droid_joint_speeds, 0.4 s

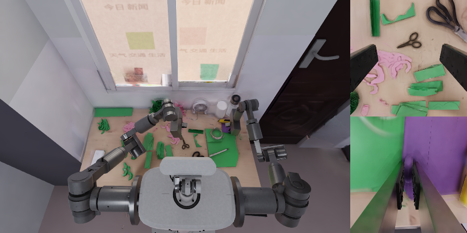R joints 148 -76 -111 -63 28 115 -74, 550 -345 21, 0 0 -100, 100 -7 0, 8. L joints -136 -105 147 -92 -42 110 16, 459 11 172, -1 -24 -97, -100 7 -1, 80. Camera -137 15 1276, 55 3 -84, 2 -100 -3

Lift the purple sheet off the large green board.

[0.03, 0.02, 0.02, -0.07, 0.01, 0.10, 0.01, 1.00, 0.00, 0.00, 0.00, 0.00, 0.00, 0.00, 0.00, 0.15]
